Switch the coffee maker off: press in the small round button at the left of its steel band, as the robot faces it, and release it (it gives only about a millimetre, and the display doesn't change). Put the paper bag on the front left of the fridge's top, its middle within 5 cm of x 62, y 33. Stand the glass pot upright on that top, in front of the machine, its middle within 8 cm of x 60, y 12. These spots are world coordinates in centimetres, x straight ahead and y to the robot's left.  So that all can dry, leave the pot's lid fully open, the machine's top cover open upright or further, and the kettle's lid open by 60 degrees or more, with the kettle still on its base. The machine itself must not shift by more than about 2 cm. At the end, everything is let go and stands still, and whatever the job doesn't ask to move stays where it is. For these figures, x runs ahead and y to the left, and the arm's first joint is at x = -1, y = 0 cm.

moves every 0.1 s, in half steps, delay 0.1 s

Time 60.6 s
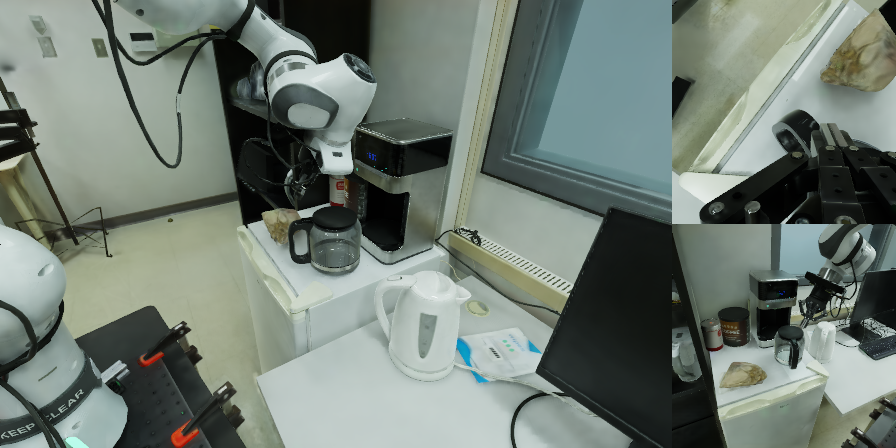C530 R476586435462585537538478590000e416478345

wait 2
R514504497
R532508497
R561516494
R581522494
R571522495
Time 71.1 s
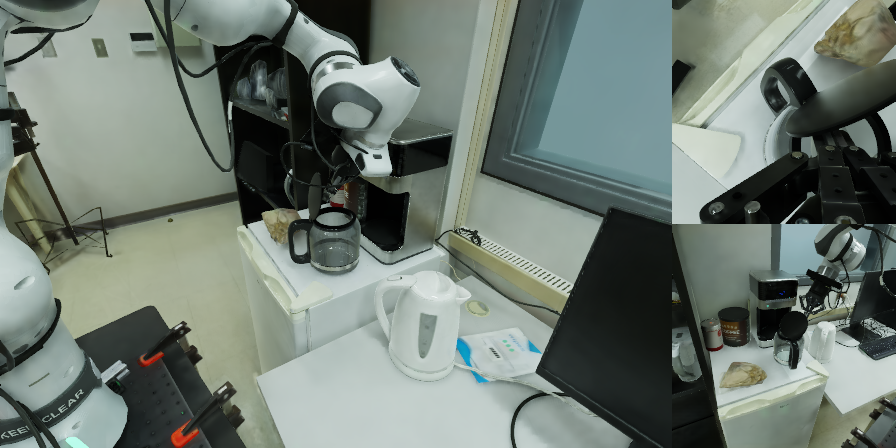C530 R492587434459584535531476592000e426484353

R485496492496506500500
R485494492
R485492492
R493494493
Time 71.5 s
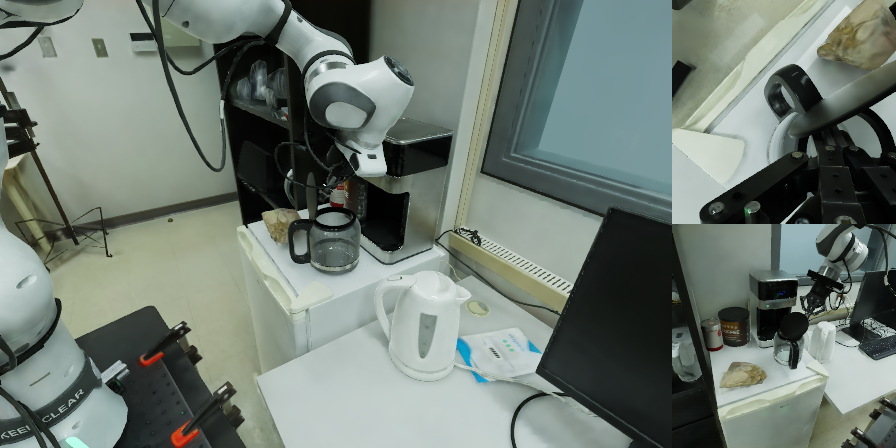C530 R490587433460585535531476592000e424482352

R496494496
R500496496
hold
hold
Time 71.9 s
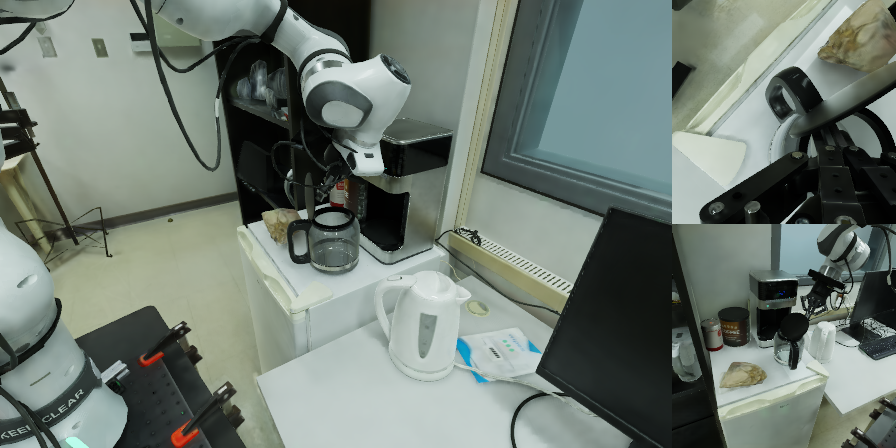C530 R489586433460585535531476592000e423482350

hold
hold
hold
hold
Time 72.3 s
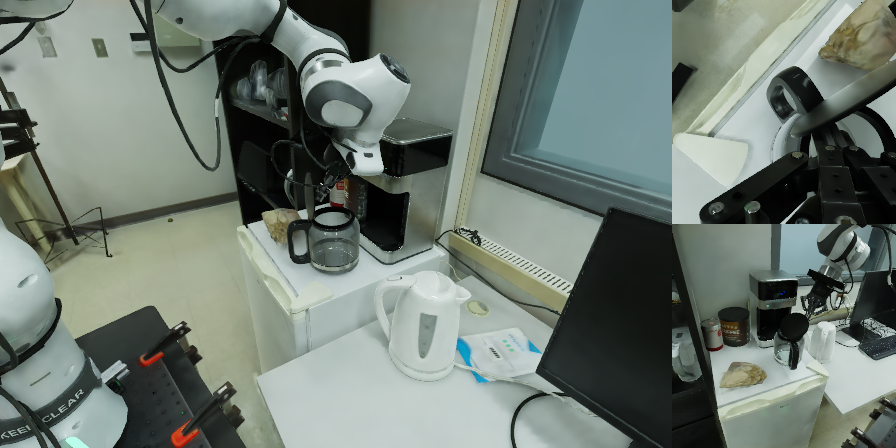C530 R489586432460585535533477592000e423482350

hold
hold
hold
hold
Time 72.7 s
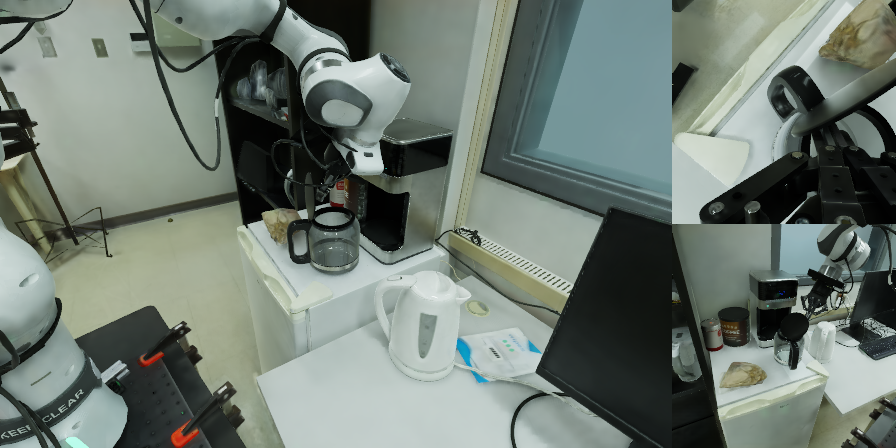C530 R489586432460585535533478592000e423482350

hold
R520486498
R539472496
R564468487502488498514
R581470478504480498505
R575484480504478498500
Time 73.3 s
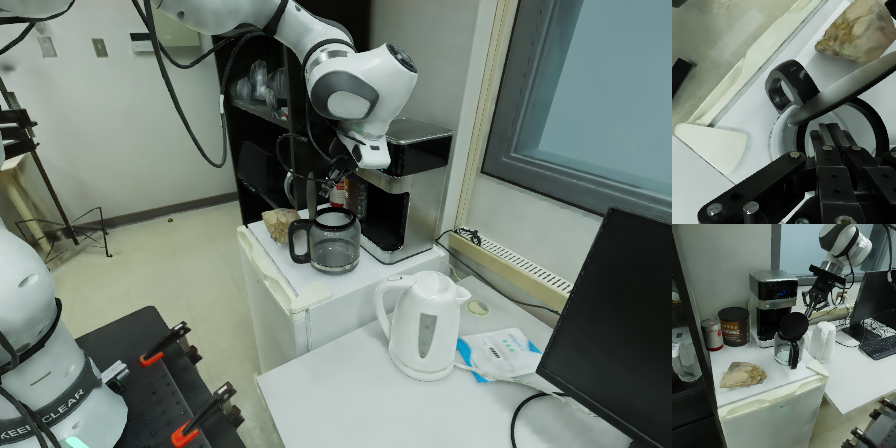C530 R494582431461585535532477592007e424482350

R575508474507468495504
R571528471507456493508
R572536467509448491513
R574540466509444489505
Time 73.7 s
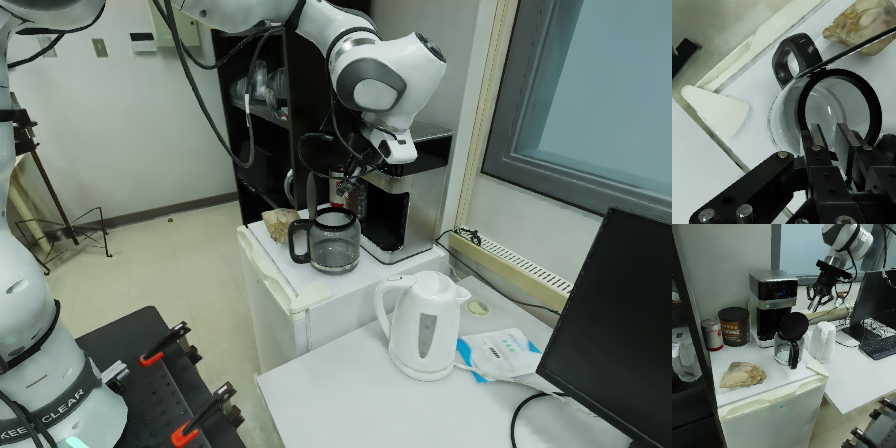C530 R503580426460586532518473595015e429485352

R578538464511444489513
R576536464511442489510
R576534466513442489515
R576534466513442489508
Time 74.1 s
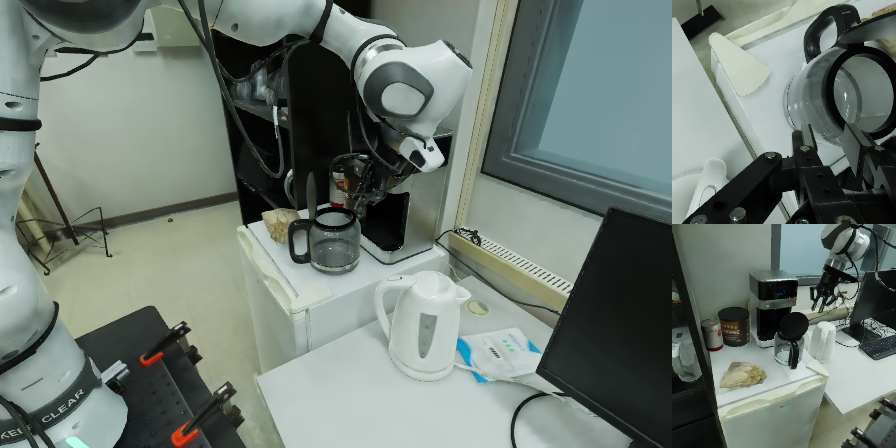C530 R512584420460588526496470595027e435489355

R576534466513442489514
R576536466513440489507
R576536466513440489513
R576536466515440490507
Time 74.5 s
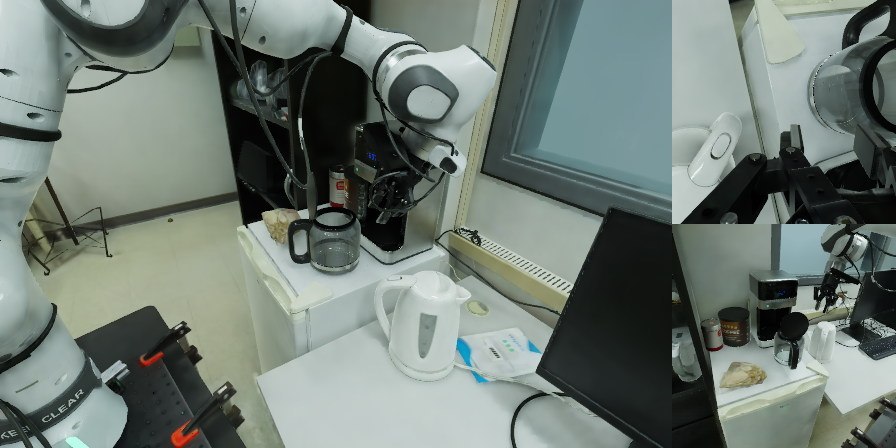C530 R523587413461590519465466588044e442495357

R574536464515442492513
R574536464515442492507
R574534462515442492513
R576534464515442492507
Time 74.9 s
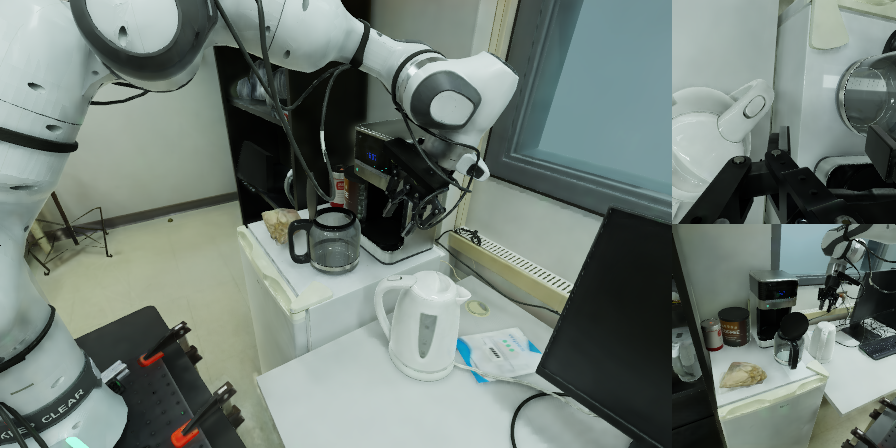C530 R533591406463592513442466574058e449501357

R576534464515440490513
R576536464515440490508
R574536464515442490513
R576538464515442490507
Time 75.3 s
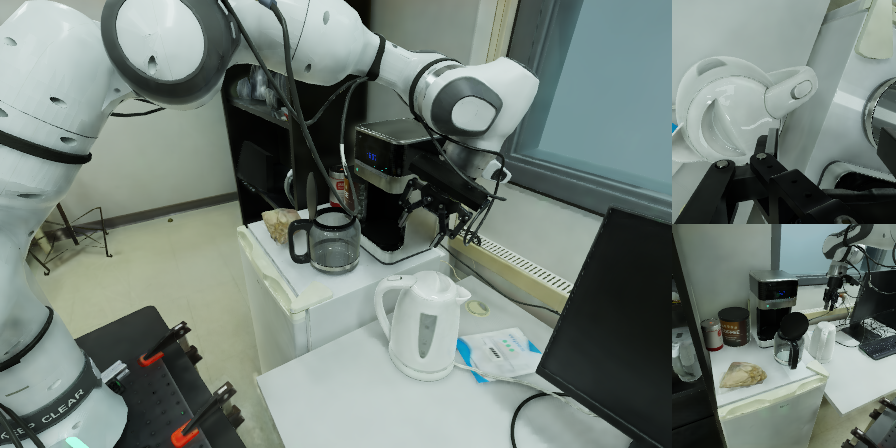C530 R543594399466594508422467554073e454507357

R576540466515444490513
R576544466515444490507
R565558477513456493507
R552568487511468495500
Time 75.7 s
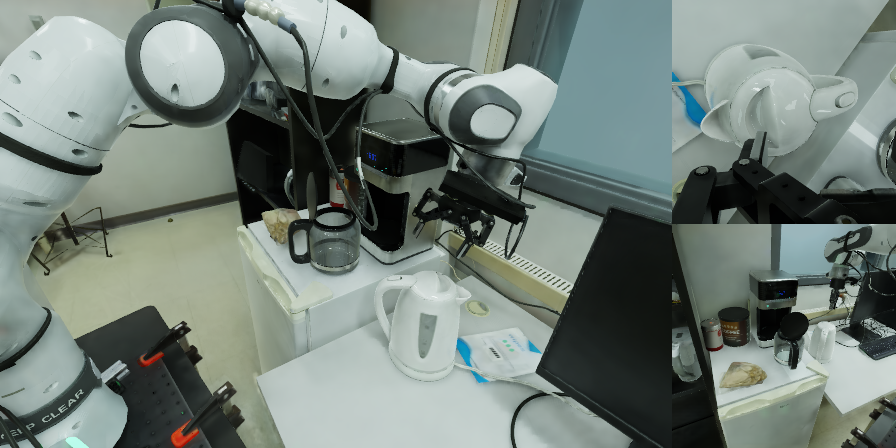C530 R551598393470595504410470531087e459512355

R540570498510478497500
R532564503508484497500
R526554505508488499500
R524544505508490499500
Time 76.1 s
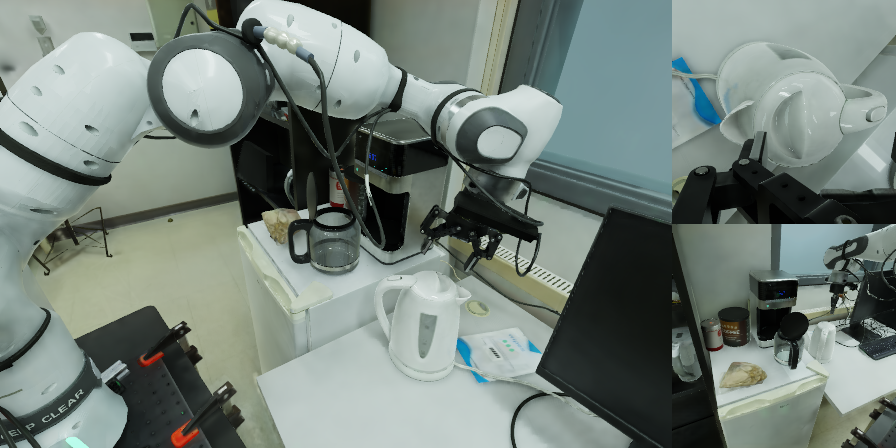C530 R555606391470595503407471523088e462517355

R522538504508492499500
R520536502508494499500
R518536502508494499500
R518536504508494499500
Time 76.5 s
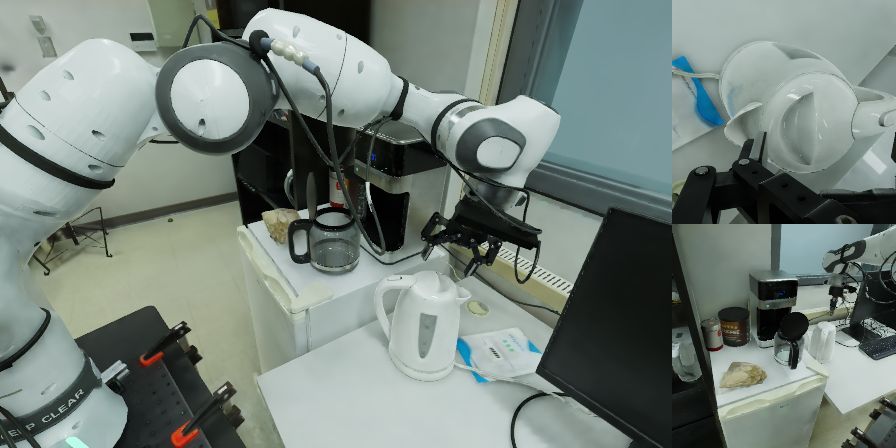C530 R556609391471596503407471522088e463519355

R516538504508494499500
R516532504508494501500
R514526503508494501500
R514522503508494501500
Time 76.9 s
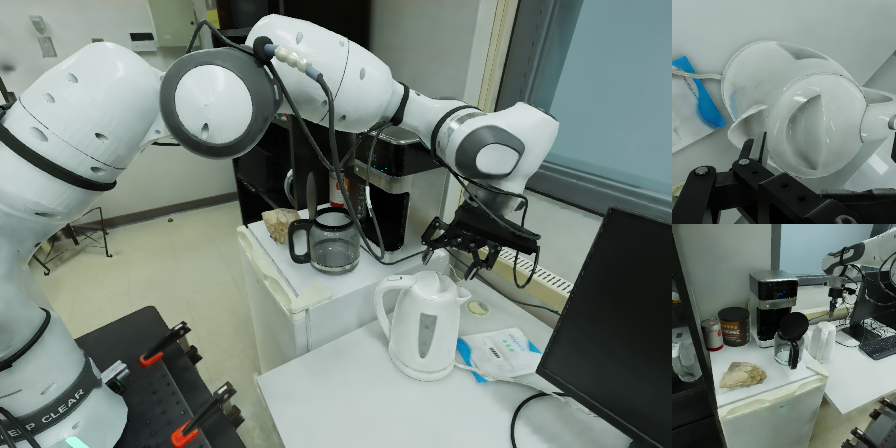C530 R556612391471596503407471522088e464520356

R514518503508494501500
R514516505508494499500
R514518505508494501500
R512516503506494501500
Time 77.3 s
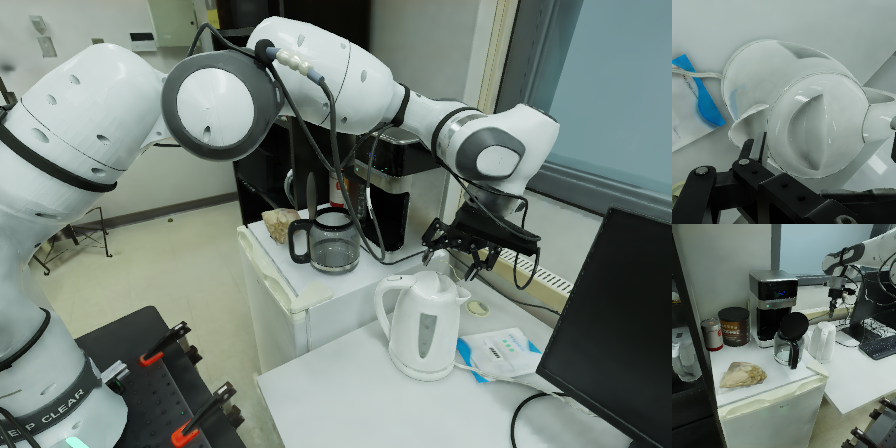C530 R557612391471596504407471521088e464521355

R510514501
R506508501
hold
R498496504
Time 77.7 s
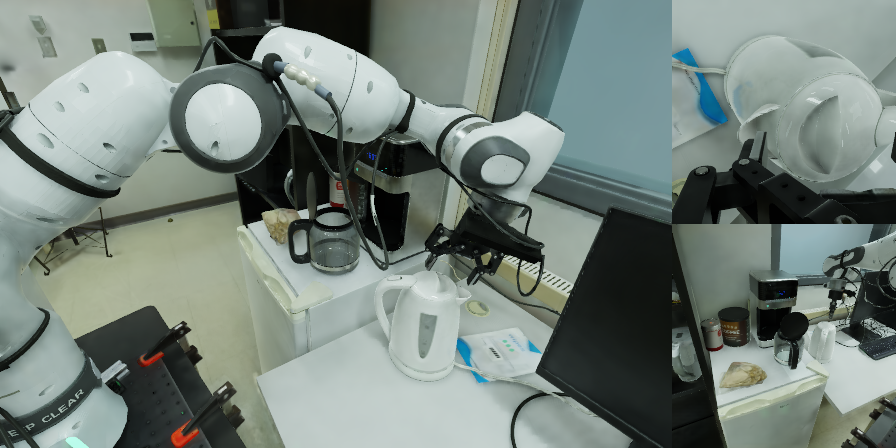C530 R558615391471595505406470518088e466523354

R496494504
R494494501
R494496499
R494498499
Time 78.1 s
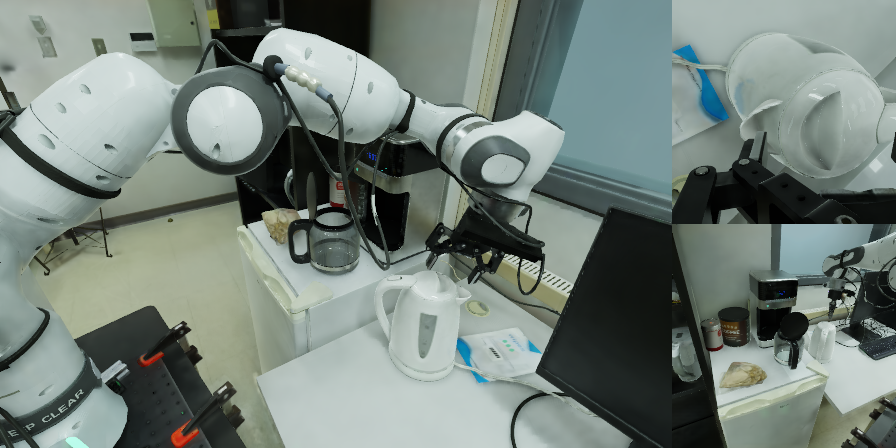C530 R559614392471596505406471518088e466524354

R494498499
R494498499
R494498499
R494498499
R494498499
R496498498
R496498498
R498498498
R498498498
R498498498
R498500500506504499500
R500502504515504496500
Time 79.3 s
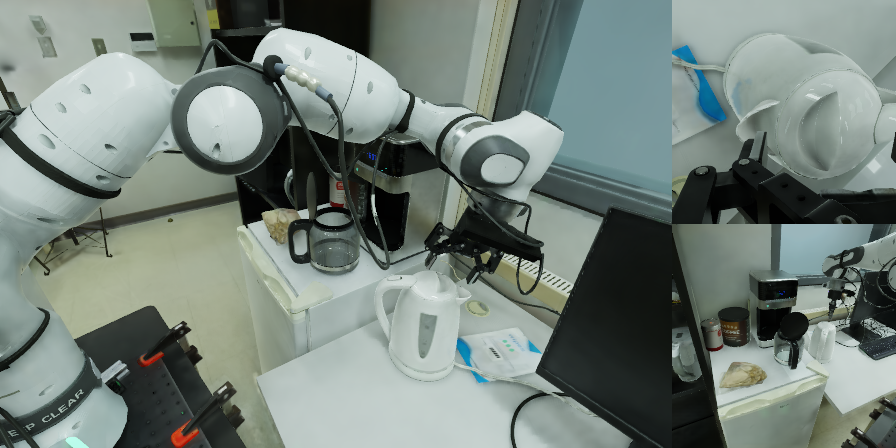C530 R558614392471595505406470518088e466523354

R501504508527506493500
R505508511537506490500
R505510513543504488500
R501510512547504489500
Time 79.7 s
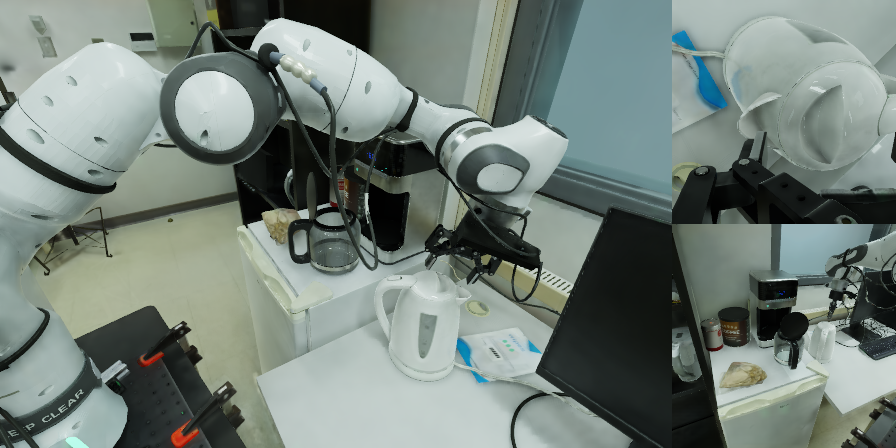C530 R559615393473595516406471518088e465520353

R499508514545504489500
R497506514539504490500
R495508514529502491500
R495512514519500492500
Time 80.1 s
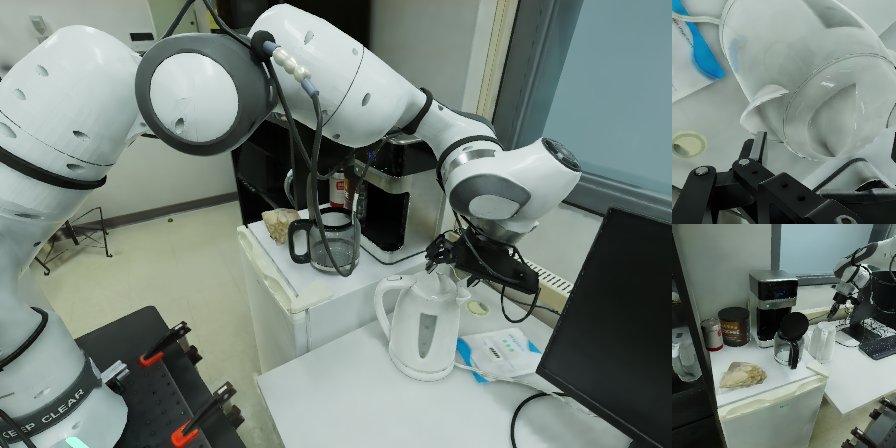C530 R560617394477591534406470515088e464515348

R495512514513498491500
R497514512509498493500
R497514510507498493500
R499516508507498495500
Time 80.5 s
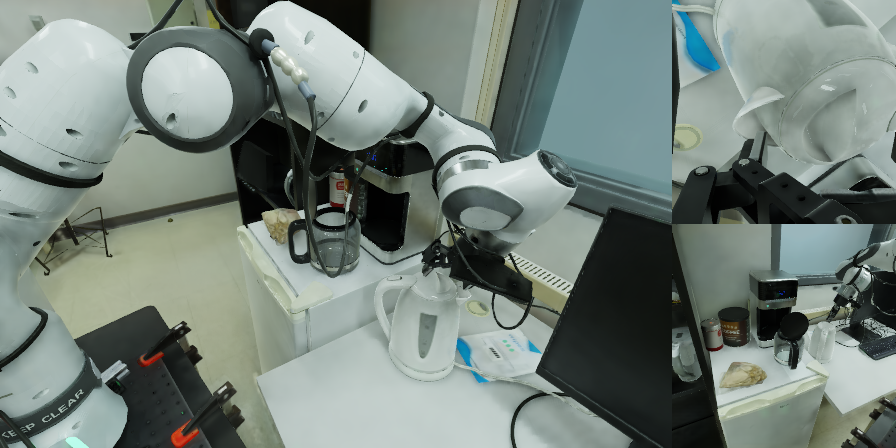C530 R558619395478589539405471514088e464513347

R501512506507498495500
R503506506507500495500
R508502505505500494500
R510500505505500494500
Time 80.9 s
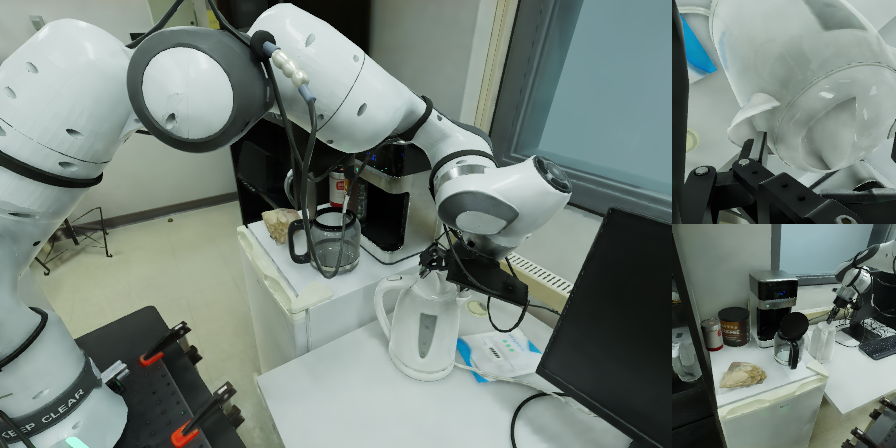C530 R557621395478589540406470514088e464513347

R510500505505498494500
R510500505505498494500
R506500505505498494500
R504500502
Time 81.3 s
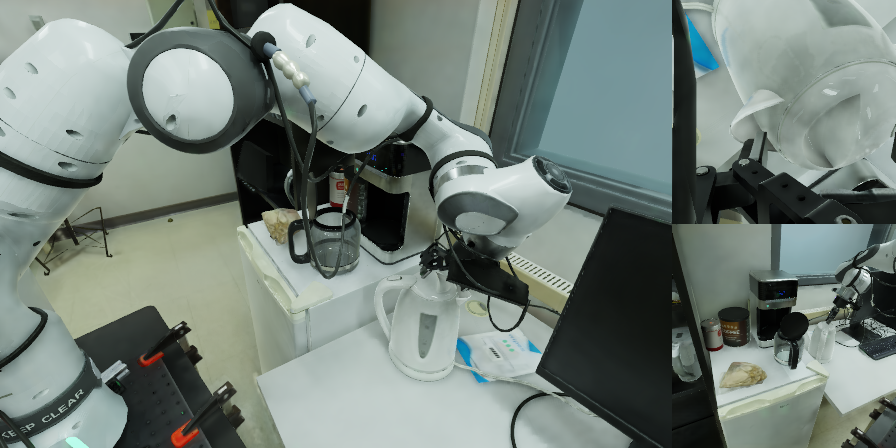C530 R558621396479589540405472513088e464513347

hold
hold
hold
hold
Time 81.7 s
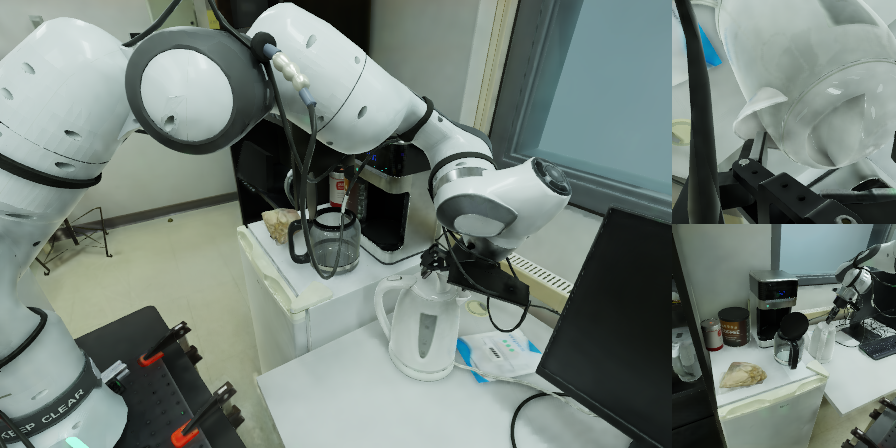C530 R558621396480589541405473512088e464513346

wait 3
R496504502
R490504503
R487504505
R487502505
R487500505
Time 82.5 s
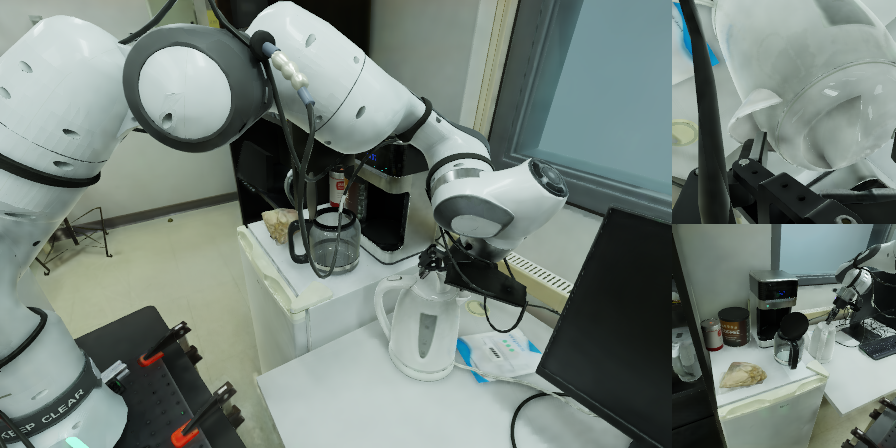C530 R557621396480589542405473512088e463512346

R490498503
R490498503
R492496503
R490498503
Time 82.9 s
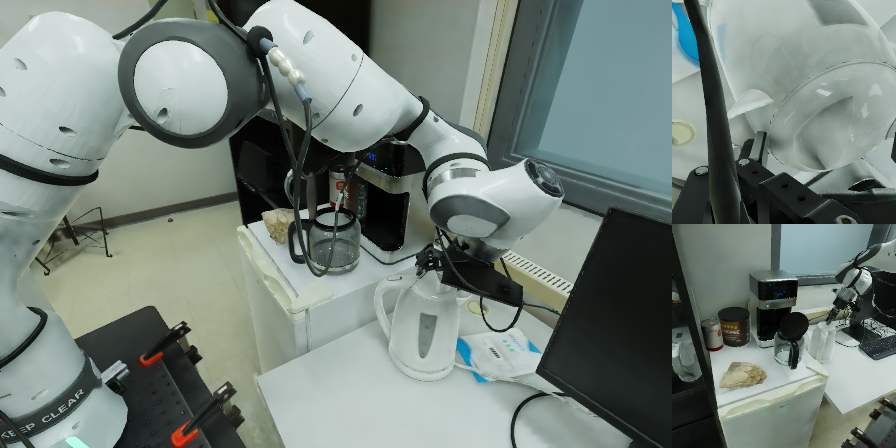C530 R556621396480589542405473513088e463511346

R489498505
R489498505
R489498505
R489500505
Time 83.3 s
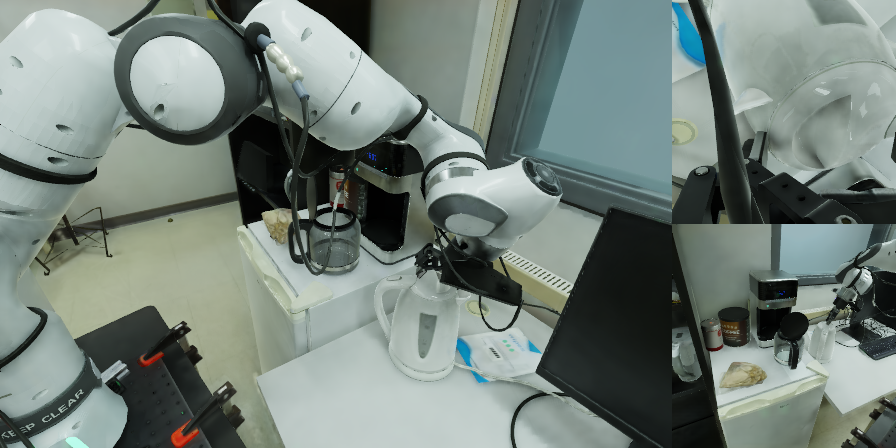C530 R556621396481589542405473513088e462511346

R491500505
R491500505
R491500505
R491500505
R492500503
R494502501
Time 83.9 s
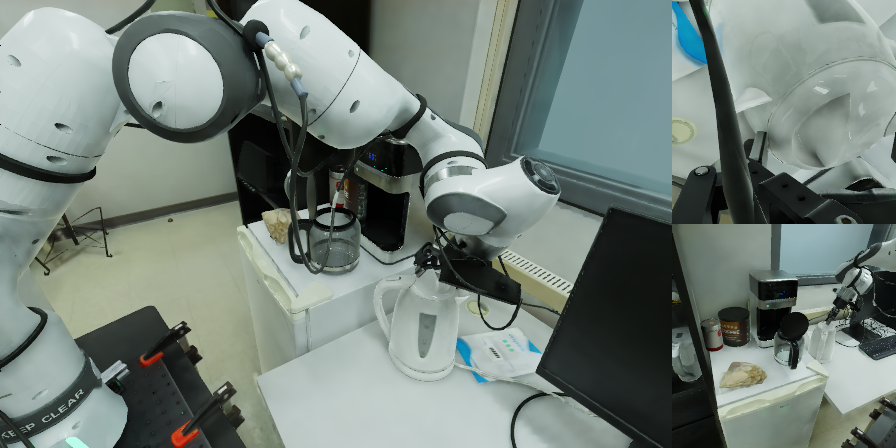C530 R555621397481589542404473513088e462510346

R496502500
R496504496
R496504496
R496504496
